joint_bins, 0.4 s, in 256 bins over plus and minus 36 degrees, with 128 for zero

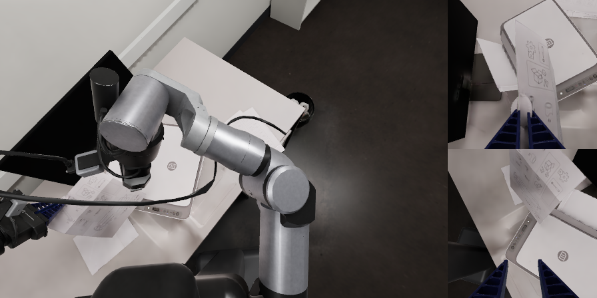R joints -116 -37 49 -68 -122 94 -121, 330 97 556, -20 57 -80, 96 26 -6, 35. L joints 45 81 84 -124 118 78 114, 303 352 484, 56 -34 -76, -66 -73 -16, 10. Camera 204 -193 1062, 32 9 -95, -10 -99 -12

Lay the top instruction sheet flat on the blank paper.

128 128 128 128 128 128 128 88 162 113 154 140 122 135 107 0
